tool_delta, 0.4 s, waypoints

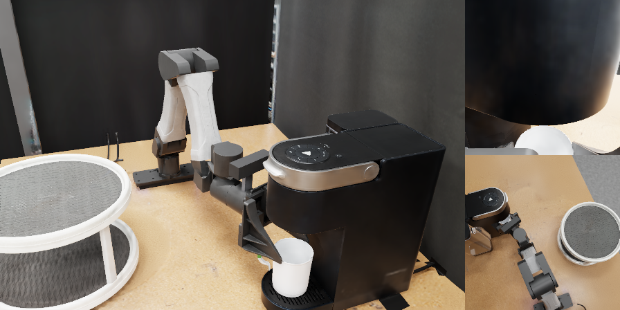R 112 491 596, 69 2 -73, -73 -1 -69, 74. Camera 603, 1 45 89, 100 -1 0

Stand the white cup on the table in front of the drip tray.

R475501505499493502501
